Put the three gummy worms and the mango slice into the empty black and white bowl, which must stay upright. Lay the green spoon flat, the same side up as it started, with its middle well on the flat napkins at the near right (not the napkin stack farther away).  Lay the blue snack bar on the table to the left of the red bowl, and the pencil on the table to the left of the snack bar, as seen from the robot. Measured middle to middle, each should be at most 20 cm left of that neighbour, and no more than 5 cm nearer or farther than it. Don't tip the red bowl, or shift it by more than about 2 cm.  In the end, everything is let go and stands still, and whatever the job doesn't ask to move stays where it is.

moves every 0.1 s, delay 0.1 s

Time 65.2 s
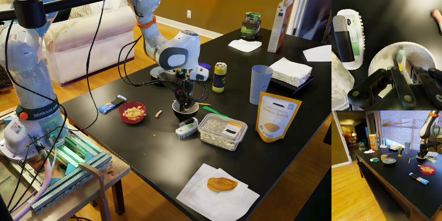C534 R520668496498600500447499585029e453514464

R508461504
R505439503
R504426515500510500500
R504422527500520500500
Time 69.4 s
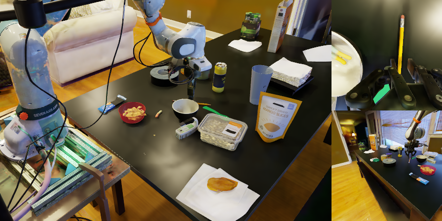C534 R530671527500600498520502598030e455528481

R505513501
R505513501
R505511501
R505511501
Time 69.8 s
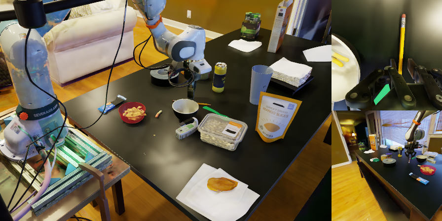C534 R531673527500600498520502598030e456530482

R505511501
R504509501
R504508501
R504506500
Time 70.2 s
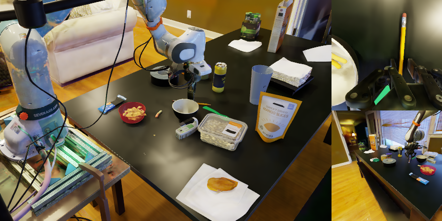C534 R531675527500600498520502598030e457531482

R504505501
R504504501
R504504500
R503504500
R502503500
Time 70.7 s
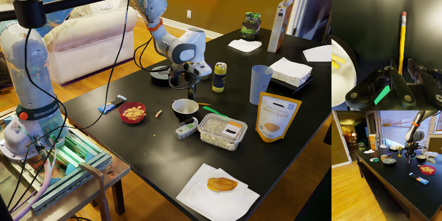C534 R531676527500600499520501598030e457532482

hold
hold
R499500502
R498500502
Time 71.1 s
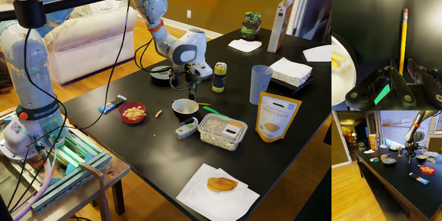C534 R532676526501600499519501598030e457532482

R498500501
hold
hold
hold
R499500500500500500470
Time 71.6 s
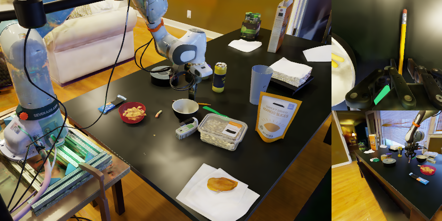C534 R532676527500600499519501598030e458532482

R499500500500500500470
R499500499500500501474
R499500498500500501483
R498488499500500501491
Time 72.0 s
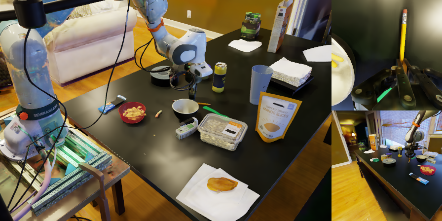C534 R532676527500600500519500598007e457532482

R497475499500500501493
R484455500500496501493
R469435501500492501493
R442437500499486501493
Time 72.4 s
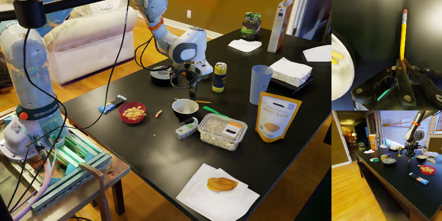C534 R532671529501600501516499599007e455528481

R419446499498481501493
R402464496498477501493
R396478496498476501493
R397486494499475499493
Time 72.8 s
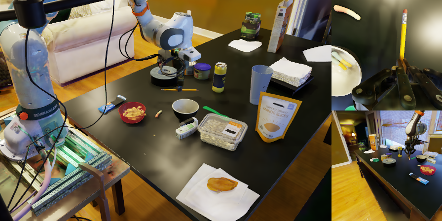C534 R509660532499600501495499600007e445515478

R401488494499475499493
R404487494500475498493
R406486495500475498493
R407485495500475498493
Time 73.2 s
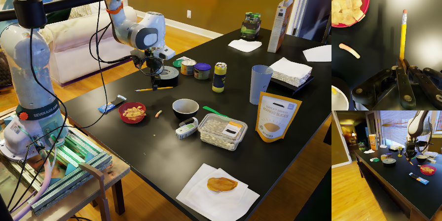C534 R480661534498600500470499595007e435506478

R408485496500475498493
R410486496500475498493
R411486497501475497493
R413488497501475497493
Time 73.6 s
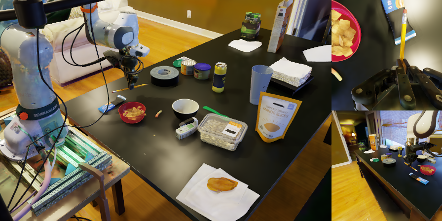C534 R452660535498600499445499584007e425501478

R413490498501475497493
R425504498501479498493
R437518498501484498493
R463531497501491498493
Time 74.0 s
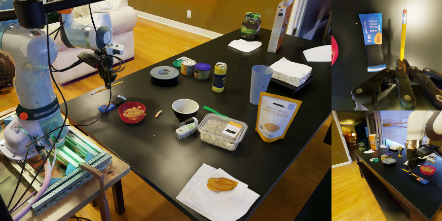C534 R427661536499600500425499567007e418500481

R484541497500497499493
R499539498
R506534500
R507522504
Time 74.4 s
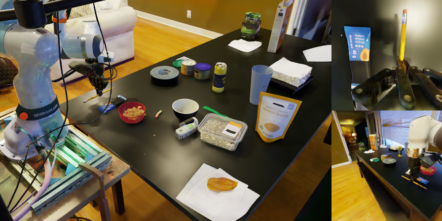C534 R421671534498600499423499563007e417505489

R506512505
R505504506
R504500505501502498493
R504498504501502498493
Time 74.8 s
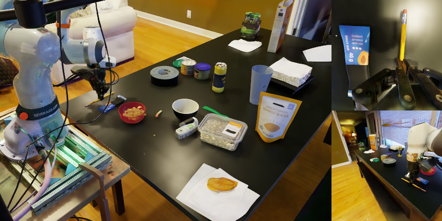C534 R422675534498600499423499563007e418508493

R504498502
R503498502
R502498501
hold
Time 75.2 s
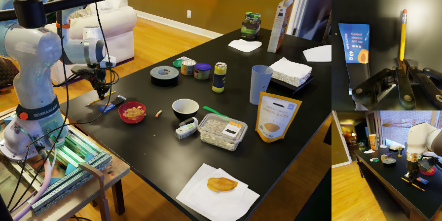C534 R423675535500600500424500565007e418508493

hold
hold
R500499499500500500514
R500499500500500500514
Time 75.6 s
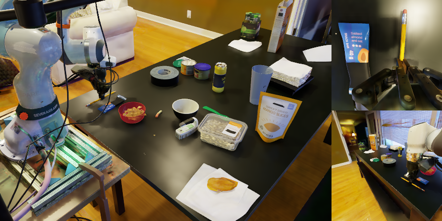C534 R423675535500600500424500565007e417508494

R500499500500500500513
R500499500500500500505
R500484500
R500470500
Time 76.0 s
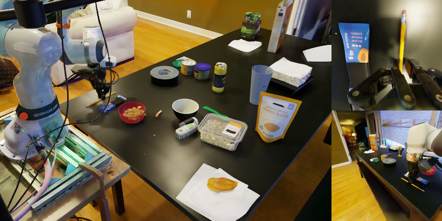C534 R423674535500600500424500565020e417507491

R508446494500498500500
R518426486
R545432471498494499509
R567447458498491498509
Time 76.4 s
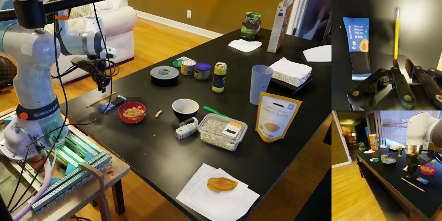C534 R427660537499600502423498564023e418500481

R581470448498488499507
R583487446497487500500
R581497450497487502500
R580501454498487502500
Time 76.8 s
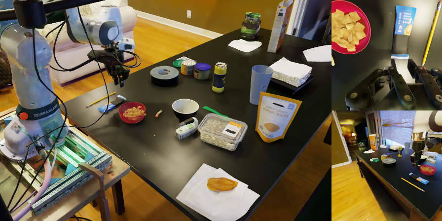C534 R454652523503600502417501556030e419494466

R582502459498487503500
R583503462499487503500
R576509468499488503500
R568515473499489504500
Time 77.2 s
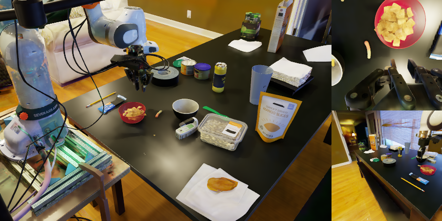C534 R479650510504600501411503546030e426495462

R546522483499491504500
R529527492499493504500
R513524499499495504500
R505517503500496504500
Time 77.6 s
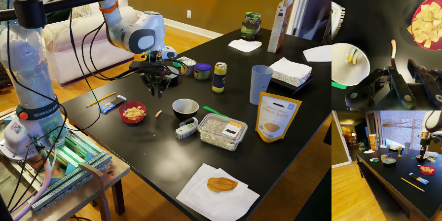C534 R491654505503600500409502541030e433499461

R502511503500497503500
R502506502500497502500
R501504501
R501504501
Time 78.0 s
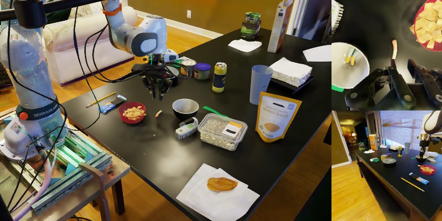C534 R492656505502600500408501540030e436501462

R500504501
R500504500
R499503500
hold
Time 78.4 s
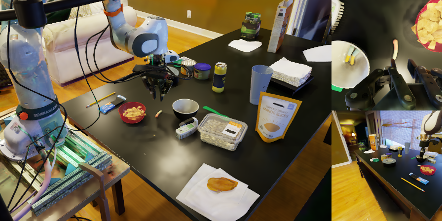C534 R492657505501600500408501538030e437501462

hold
R499498501
R499498501
hold
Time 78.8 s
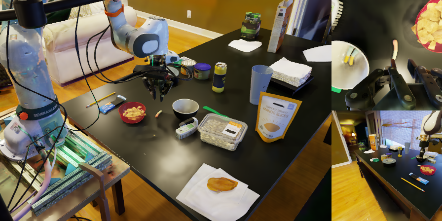C534 R492658505500600500408500538030e438501462

hold
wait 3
R501513498500501500500
R503525498
R504533497500502500500
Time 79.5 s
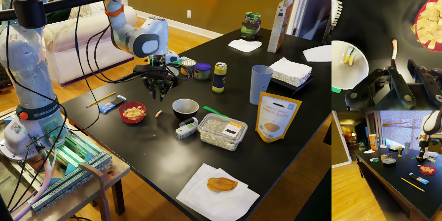C534 R491659505499600500408499539030e439503463

R506537499
R507536502
R506532504
R506527505500501497500
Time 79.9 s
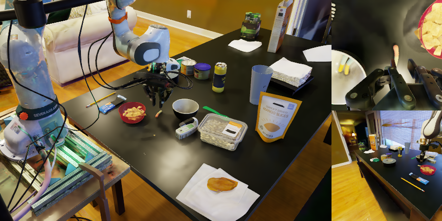C534 R491667504497600500408498539030e444507465

R506521504500501497500
R506517504500501497500
R506515503501501497500
R506515503501501496500
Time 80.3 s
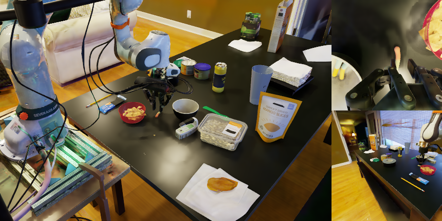C534 R492671504497600500408497540030e447510467

R505513502501501496500
R504514502500501497500
R504514502500501497500
R504511503500501497500
